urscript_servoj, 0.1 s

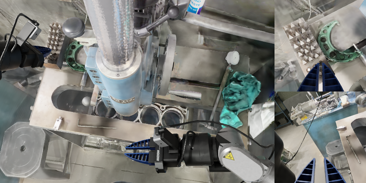R joints -34 -72 28 -136 51 -45 55, 207 19 153, -15 94 -30, 93 4 -36, 16. L joints 58 126 52 -84 -40 -40 -51, 516 379 108, 55 -30 -78, -47 -88 0, 5. Camera 164 -10 878, 31 5 -95, 16 -99 0
servoj([-0.5964, -1.2549, 0.4826, -2.3676, 0.8875, -0.7778, 0.9545]) # right
rq_move(215) # right
servoj([1.0190, 2.1938, 0.9005, -1.4627, -0.7006, -0.6909, -0.8985]) # left
rq_move(242) # left

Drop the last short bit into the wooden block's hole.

servoj([1.0299, 2.2055, 0.9031, -1.4550, -0.6909, -0.6841, -0.8925]) # left
rq_move(255) # left
